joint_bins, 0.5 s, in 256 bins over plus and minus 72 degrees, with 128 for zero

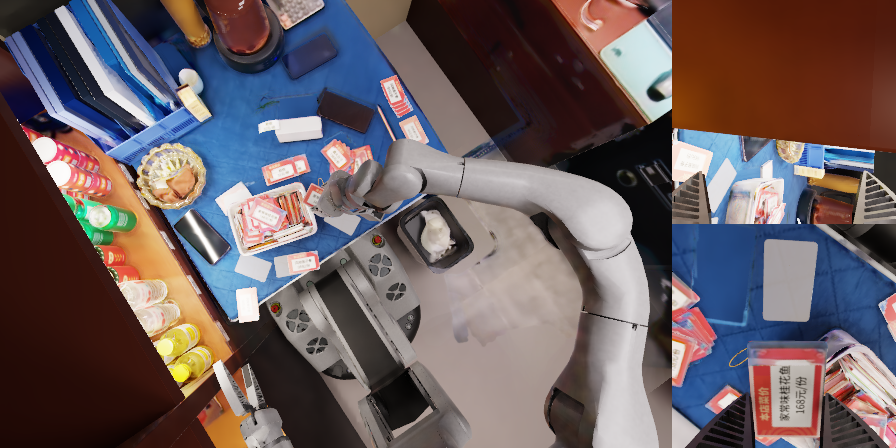R joints 7 -47 -100 -92 -62 56 25, 581 -119 133, 27 23 -93, -51 86 7, 55. L joints 154 -18 -14 -163 -98 21 25, 357 262 220, 92 0 -39, 39 2 92, 119. Camera 432 -63 1080, 8 -6 -100, -56 -83 0

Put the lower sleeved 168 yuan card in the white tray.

125 164 131 165 131 126 124 112 128 128 128 128 128 128 128 252
